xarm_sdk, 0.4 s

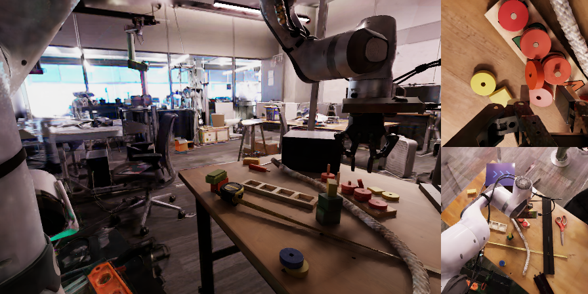R 695 -124 81, 1 -1 -100, -40 92 -1, 28. Camera 69 -308 265, 62 75 -22, 77 -64 -3
arm.set_servo_cartesian([694.6, -123.8, 80.9, -179.3, 0.3, -156.3])
arm.set_gripper_position(291)

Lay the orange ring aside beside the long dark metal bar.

arm.set_servo_cartesian([700.6, -122.6, 67.2, -179.8, 0.0, -158.3])
arm.set_gripper_position(293)
